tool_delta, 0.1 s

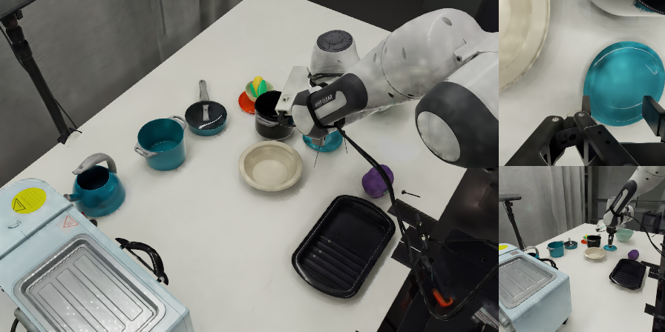R 189 899 832, 8 98 18, 36 -20 91, 54. Camera 947, 0 78 63, 100 0 0

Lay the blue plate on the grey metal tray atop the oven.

R502497509499500500499
